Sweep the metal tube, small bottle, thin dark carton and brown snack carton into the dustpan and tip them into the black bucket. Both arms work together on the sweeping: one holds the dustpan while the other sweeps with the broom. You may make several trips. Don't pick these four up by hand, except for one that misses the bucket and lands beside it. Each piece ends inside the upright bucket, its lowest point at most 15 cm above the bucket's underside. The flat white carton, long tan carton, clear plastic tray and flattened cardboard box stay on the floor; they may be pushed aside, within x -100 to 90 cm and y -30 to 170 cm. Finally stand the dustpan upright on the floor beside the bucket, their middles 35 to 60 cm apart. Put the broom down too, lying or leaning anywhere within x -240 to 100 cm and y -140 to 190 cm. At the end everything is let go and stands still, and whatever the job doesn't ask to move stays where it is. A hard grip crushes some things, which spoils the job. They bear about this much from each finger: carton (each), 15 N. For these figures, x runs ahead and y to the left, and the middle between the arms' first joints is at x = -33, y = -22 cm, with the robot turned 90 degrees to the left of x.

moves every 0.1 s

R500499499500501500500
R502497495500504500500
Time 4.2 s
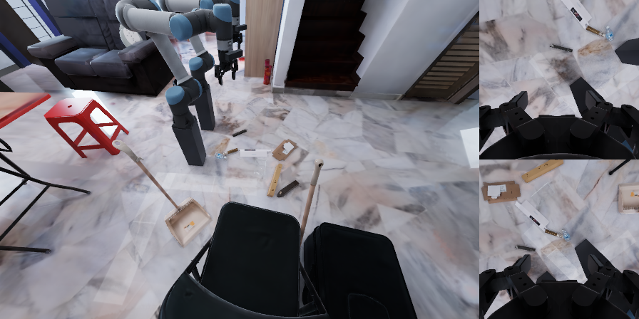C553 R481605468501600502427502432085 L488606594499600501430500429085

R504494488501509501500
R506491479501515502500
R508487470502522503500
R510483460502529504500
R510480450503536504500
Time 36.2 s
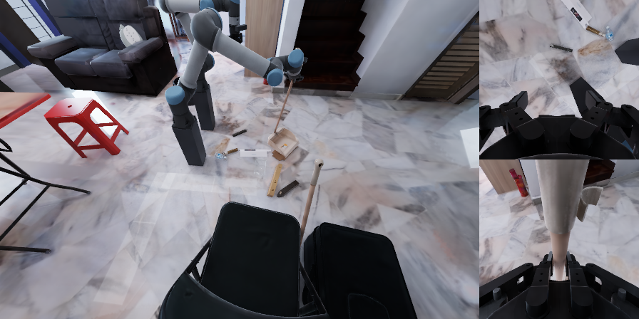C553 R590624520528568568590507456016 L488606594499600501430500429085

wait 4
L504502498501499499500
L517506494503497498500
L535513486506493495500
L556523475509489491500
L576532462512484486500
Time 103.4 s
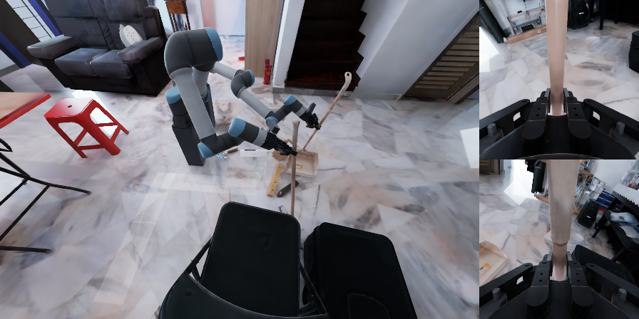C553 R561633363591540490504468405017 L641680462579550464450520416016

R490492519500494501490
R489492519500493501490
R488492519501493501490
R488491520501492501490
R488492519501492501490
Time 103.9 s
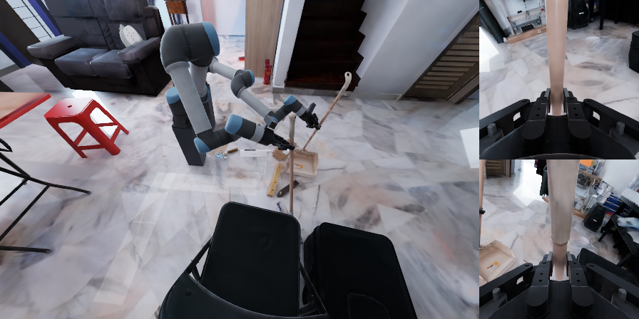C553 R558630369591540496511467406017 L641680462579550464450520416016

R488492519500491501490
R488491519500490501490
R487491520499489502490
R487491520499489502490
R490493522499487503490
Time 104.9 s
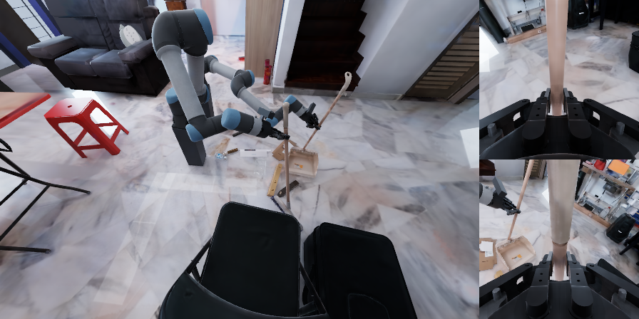C553 R553625380587547518536466413017 L641680462579550464450520416016

R502500522497487504490
R506500521497487504490
R509500519497488503490
R511500518497487503490
R512500517497488503490
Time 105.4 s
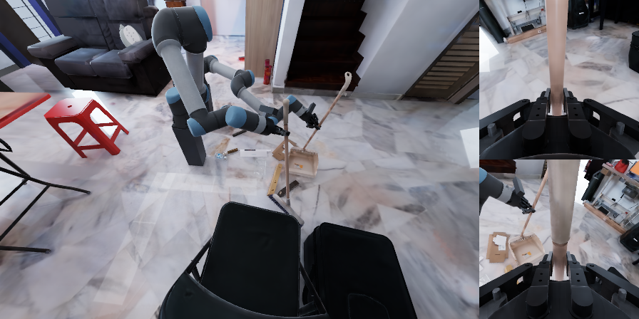C553 R555625386582551527549465420017 L641680462579550464450520416016

R510500514498490502490
R511500511498492501490
R511500509498493501490
R512501508498494501490
R512502507499494501490
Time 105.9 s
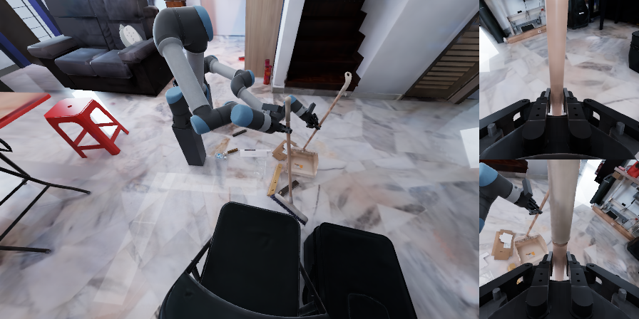C553 R557624389579553533556463426017 L641680462579550464450520416016

R512503506499495501490
R511504506499495501490
R511504505499495501490
R510505505499496501490
R509505504500496501490
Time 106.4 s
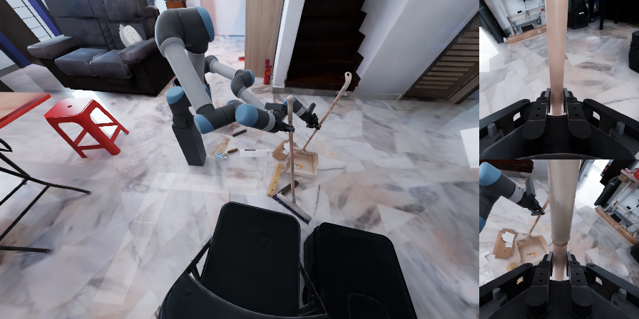C553 R560624390577554535559462429017 L641680462579550464450520416016

R508505504500497501490
R507505504500497500490
R507505504
R506505504500497500490
R506505504
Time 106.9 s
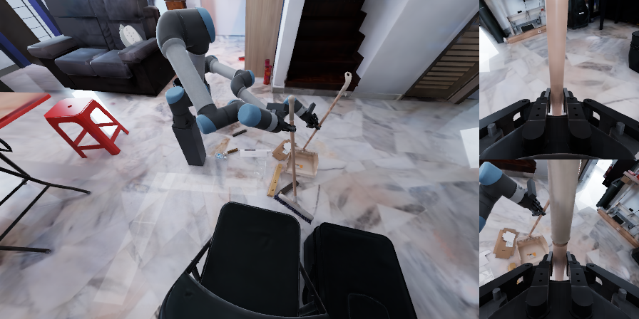C553 R562624390576554537561462431017 L641680462579550464450520416016

R506505504
R506505503500498501490
R506505503
R506505503500498501490
R505505503
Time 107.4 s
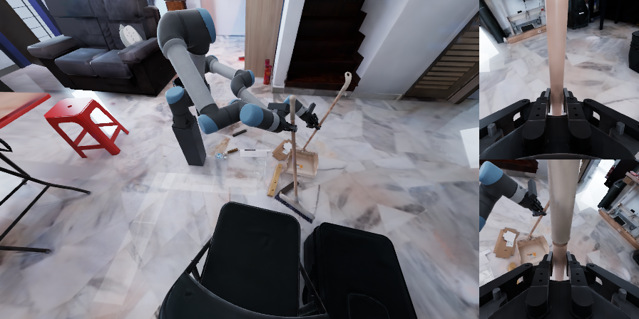C553 R563624391575554538562461432017 L641680462579550464450520416016

R505505503500497501490
R505505503
R505505503
R505505503
R504505503
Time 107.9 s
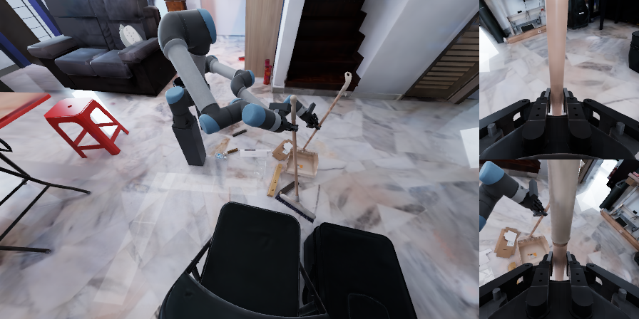C553 R564624391574555539563461433017 L641680462579550464450520416016

R503505503
R502505503
R502506502
R502505502
R501504502
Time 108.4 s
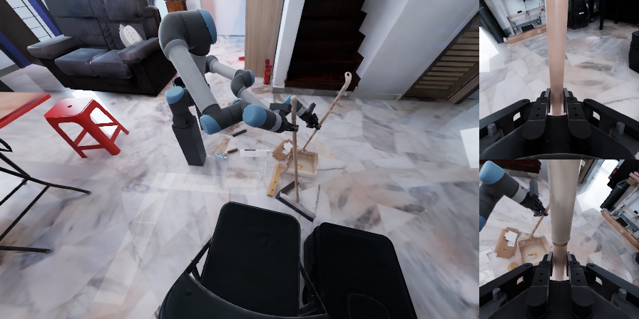C553 R565625392574555539564462433017 L641680462579550464450520416016

R501502501
hold
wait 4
R500503501 L500503501
R500506502 L500505502
R500512504499499500490 L500510504
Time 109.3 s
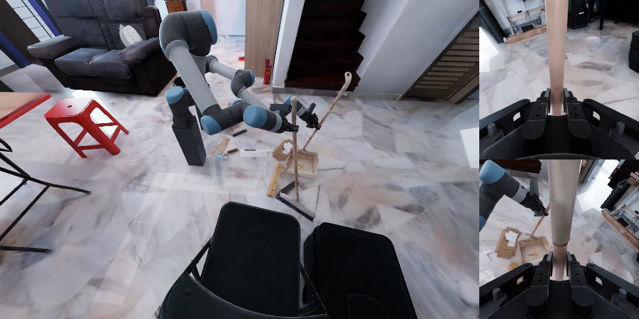C553 R565625392574555539564462433017 L641680462579550464450520416016

R501517506 L500514505
R501521508498499501490 L500518507
R502523510 L500521508
R502524511 L500522508
R502525512 L500523509
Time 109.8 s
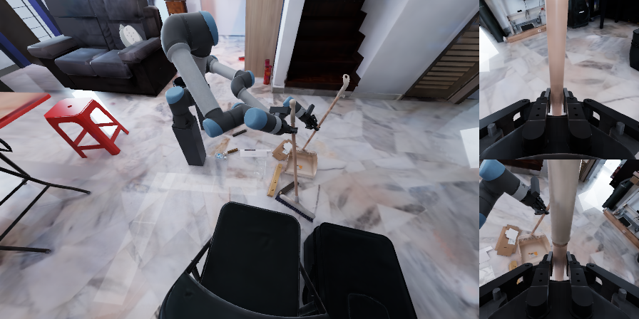C553 R566631394573556539565461435017 L641684463579550464450520416016

R502521510 L500519507
R504517513500498501490 L500517507
R506514516 L500516507
R508511519500497500490 L501515507
R508510519501497500490 L501514507
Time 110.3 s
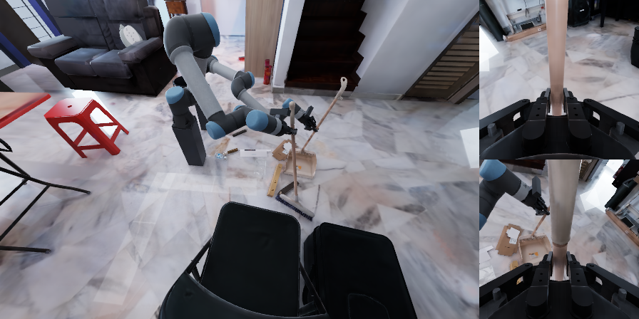C553 R568635397572556540566461436017 L641688465579550464450520416016

R509507520501497500490 L501512507
R509505521502496500490 L501509506
R510504522502496499490 L501507505
R511502523502496499490 L501507505
R511501521502496499490 L501507504
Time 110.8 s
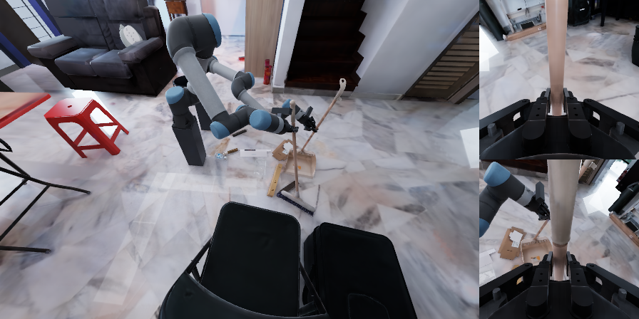C553 R570636404571555543568461438017 L641690466579550464450520416016

R512500521502496499490 L500506504
R513500521502496499490 L500506503
R513500521502496499490 L500506503
R514500522502496499490 L500506503
R513500520502497499490 L500506502
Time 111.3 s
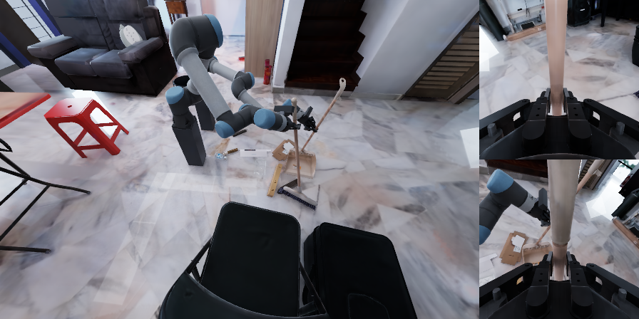C553 R574636410570554547570462440017 L641690466579550464450520416016

R513500520502497499490 L500506502
R514499520502497499490 L500505502
R514499520502497499490 L499505501
R515499521502497499490 L499505501
R514499519501497499490 L499505500
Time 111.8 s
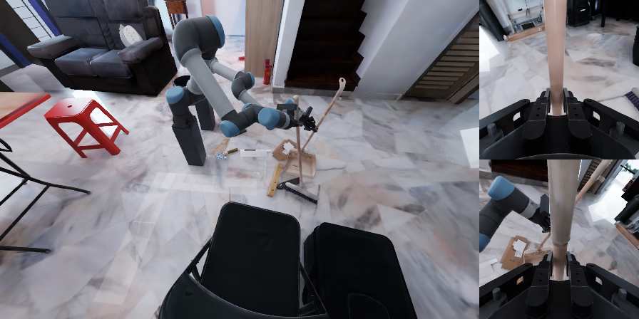C553 R578636416569552550572462442017 L641691467579549464450520416016

R514499519501497499490 L499504500
R514499519501497499490 L499504499
R515500520502497499490 L499504499
R515500520502497499490 L499504499
R514500519502497499490 L499504499
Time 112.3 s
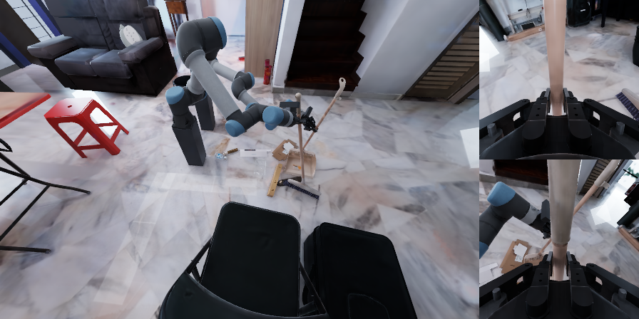C553 R582636421567551553573463443017 L641691467579549464450520416016

R515500519502498499490 L499504499
R515499519 L499504500
R515499520502498499490 L499504500
R516499520 L499504500
R515500519 L499504499
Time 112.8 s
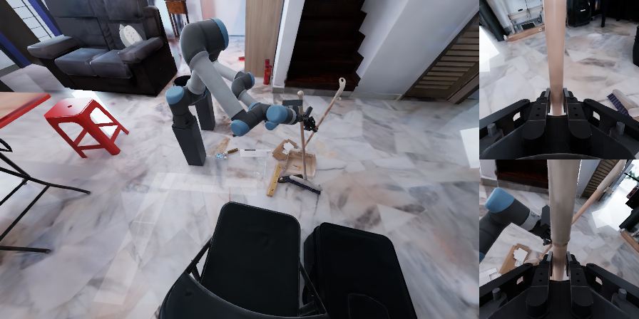C553 R586636427567550555574463444017 L642691467579549464450520416016

R515500519502498499490 L498504499
R515500519 L498504499
R515500519 L498504499
R516500520502498499490 L498504499
R515500519 L499504499
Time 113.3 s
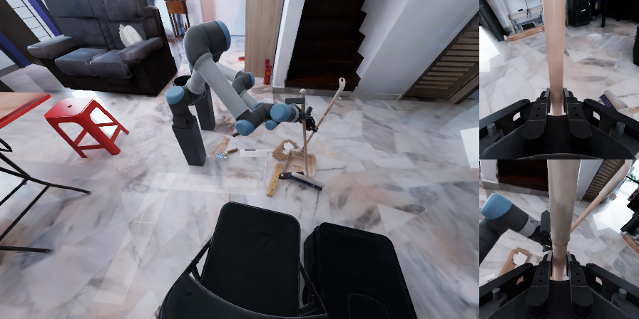C553 R591636433566549557575463445017 L641691467579549464450520416017

R515500519 L499503499
R515500519 L499503499
R516500519502499499490 L499503499
R516500519 L499503499
R515500518 L499503499
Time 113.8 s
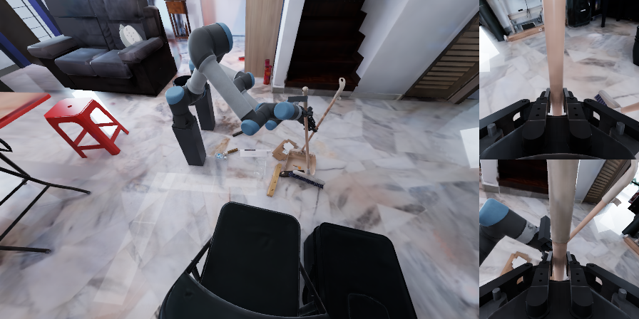C553 R595636438566547559575464445017 L641691467579549464450520416017

R515500519 L499503499
R515500519 L499503499
R515501520502500499490 L499503499
R515501519 L499503499
R513499517 L498502499
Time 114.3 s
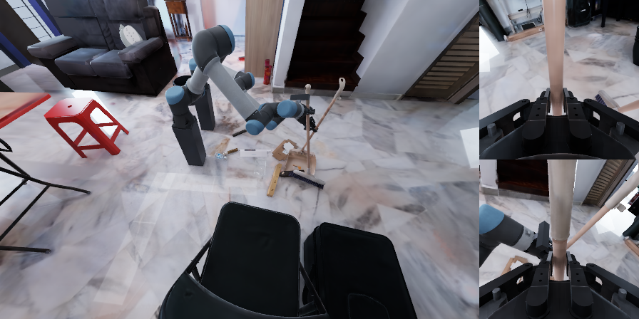C553 R600636443566546559575464445017 L641691467579549464450520416017

R512497514 L498501499
R505487502 L497494500
R498477489 L497486501499501501490
R495475483 L497484502498501502490
R493473480499500500490 L497482502497501501490
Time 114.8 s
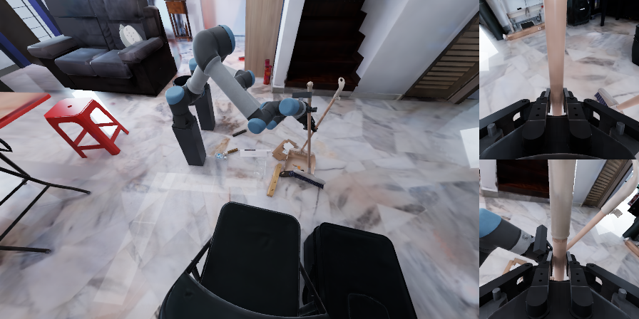C553 R601632444566546560575465444017 L641690468579550464449519416016

R493474479 L499481503496500501490
R493476480 L500480503495500501490
R493477480 L501479503495500501490
R493477481 L501478503495500501490
R493477481 L501478503495500501490
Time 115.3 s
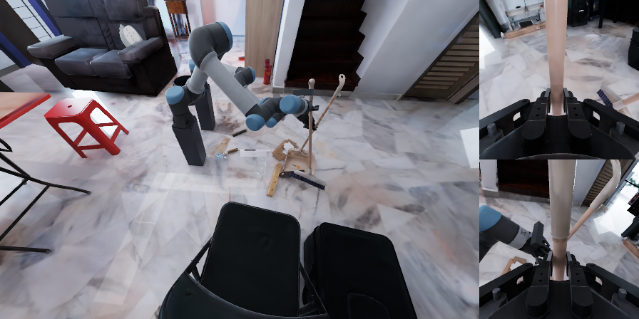C553 R599627438565546560575465445017 L640688469577551462448515416016

R493478481 L501478503495500500490
R493478481 L501478503495499500490
R493478481 L501478504495499501490
R493478481499500500490 L501477504494499501490
R493478481 L502477504494500501490
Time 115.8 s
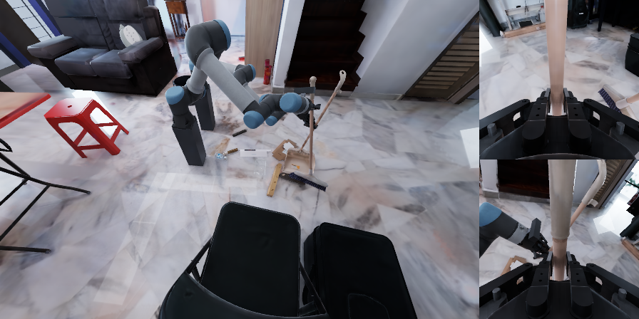C553 R597622433565547560576465445017 L640685470577551460449511415016

R493478481 L502477505494500501490
R492478481 L502477505494500501490
R492477481 L502477505494500502490
R493478482 L501478504494500502490
R489467473498500499490 L501467511489500505490
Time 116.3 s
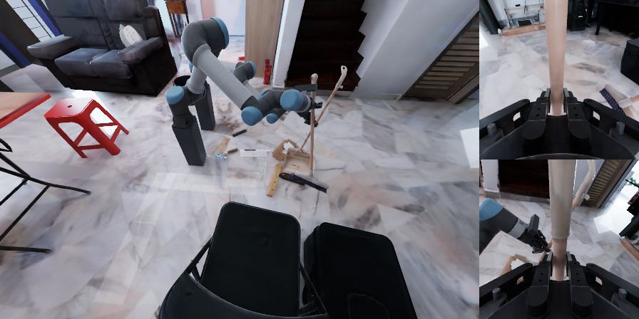C553 R596617428565547560576465445017 L640682472575550457448505415016

R484456463497500500490 L500456517484500509490
R480446457497500500490 L500444524479500513490
R477439453496500500490 L499435529476501517490
R478439456496500500490 L499433530475501517490
R479440460496501500490 L499434530476502517490
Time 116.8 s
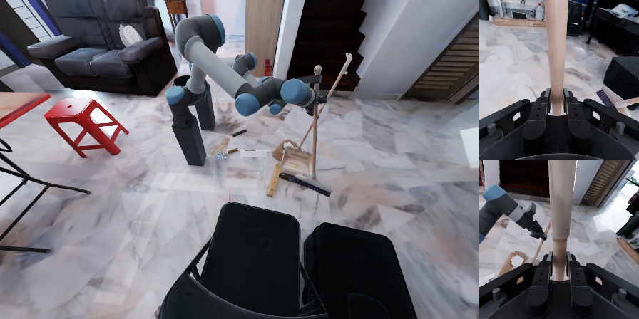C553 R591603417565549559576464447017 L639669479568551447449481416016

R483451469497501500490 L499446524480502513490
R486462477 L499457518485502510490
R490474485 L500469512490501506490
R494483491 L500478507494500504490
R496489494 L500484503497500502490
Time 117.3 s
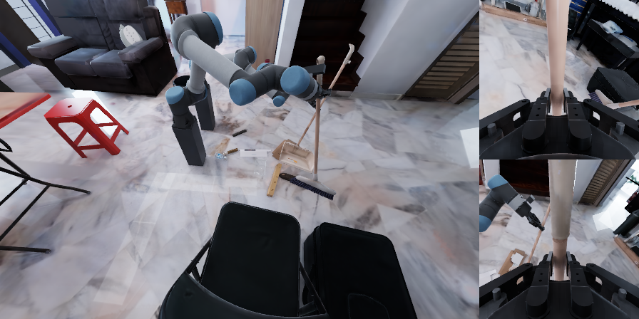C553 R587593410565550557576463447017 L639660484562549439450464421016

R497492496 L500487501
R498494497 L501489500
R498494498 L501490500
R498495498 L501491500
R499496499 L501492500
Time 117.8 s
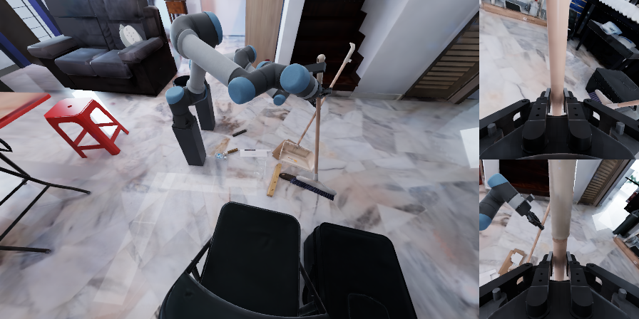C553 R587592410565550557576462447017 L639658485562549438451463421016

R499498499 L501494500
L500497500
hold
hold
hold
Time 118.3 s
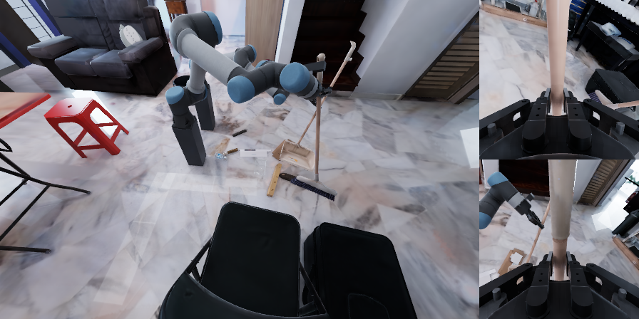C553 R587591409565550557576462447017 L639656485562548438451463421016

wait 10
R503506503500501500490 L502504498501500499490
R507511505500503500490 L503506497503500497490
R507513505500504500490 L503507496504500497490
R509516507501505500490 L504508495505501496490
R510518507501505500490 L504509493506501495490
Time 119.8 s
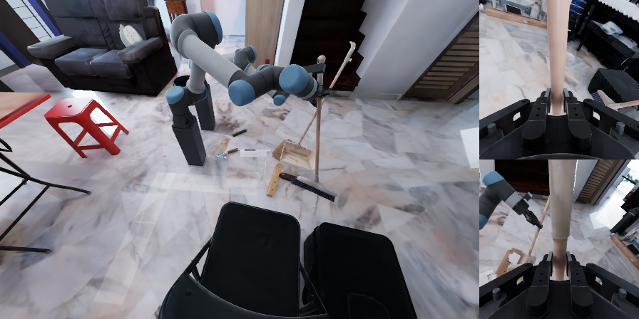C553 R588593410567550555574462445017 L640658484563548439450466420016

R512519508501506499490 L504511493507501495490
R513521509501506499490 L504513492507501495490
R513521509501507499490 L504514492507501495490
R513522509501507500490 L504514492507501495490
R513522509501507500490 L504515491508501495490
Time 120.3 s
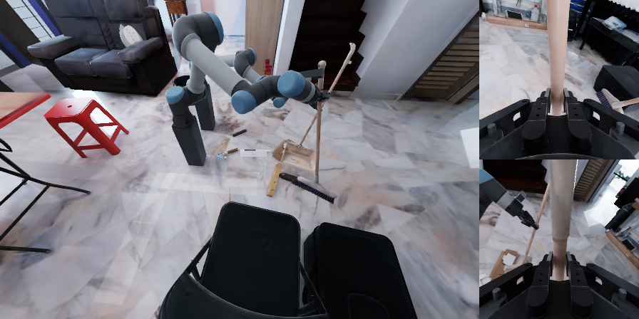C553 R592599412571549550570461440017 L641661483566549442447475419016

R513522509501507500490 L503515491508501495490
R513522509501507500490 L503516490508501495490
R513522509501507500490 L503517490508501495490
R513522509501507500490 L503517489508501495490
R513522509501507500490 L502517489508501495490
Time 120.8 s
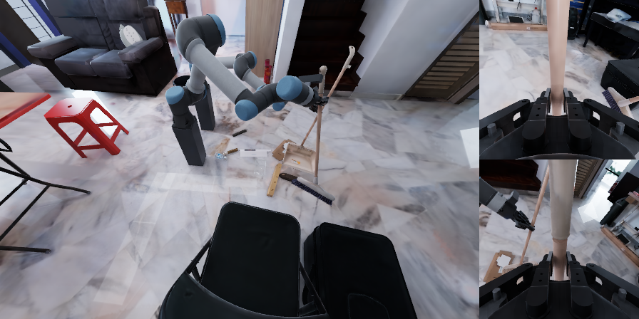C553 R596605415575549545565462434017 L642665480568549446445485418016

R512521509501506500490 L502516490507501495490
R512521508501506499490 L501517490507501495490
R512521508501506499490 L501518489507501495490
R513521508501506499490 L501519489507501495490
R513522508501507500490 L500519488507501495490
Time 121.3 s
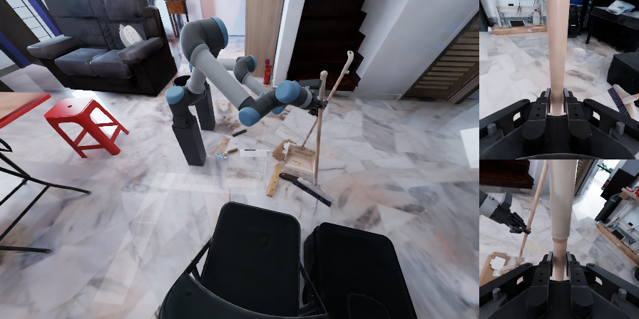C553 R599610417578548541560461430017 L643669478570549449444494417016

R514522508501507500490 L500520488508501495490
R514522508501507500490 L500520488508501495490
R513521508501507500490 L500519489507501495490
R512521507501506500490 L500519489507501496490
R512521507501506500490 L499519489506501496490
